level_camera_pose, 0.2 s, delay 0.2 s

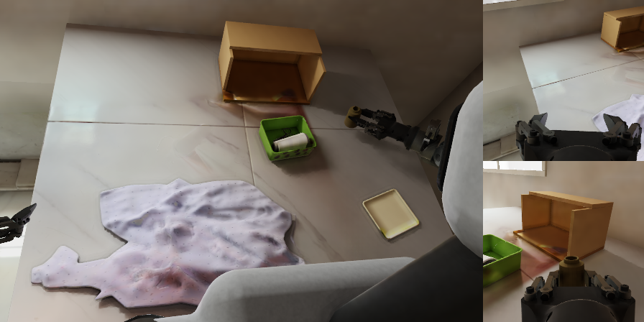R 528 774 723, -73 31 60, 61 -10 79, 38. L -282 630 277, 22 58 79, 96 1 -27, 89. Camera 857, 17 83 53, 98 -21 0
R632694431427531560561490579038 L429657319522558579596501473089

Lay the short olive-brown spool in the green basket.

R615688426434561543533472590028
